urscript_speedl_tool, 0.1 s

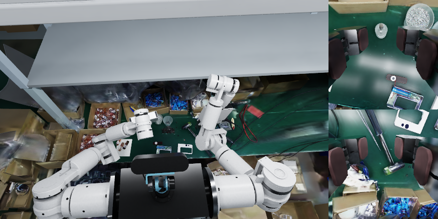R 227 1139 528, -18 98 -3, -97 -18 -16, 57. L -142 1165 594, -7 94 35, 97 -2 24, 59. Camera 1277, -1 86 52, 100 2 0

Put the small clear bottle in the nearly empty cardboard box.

speedl(in_tool([0.000, 0.000, 0.000, 0.00, 0.00, 0.00]), a=5) # right
rq_move(111) # right
speedl(in_tool([0.000, 0.000, 0.000, 0.00, 0.00, 0.00]), a=5) # left
rq_move(109) # left
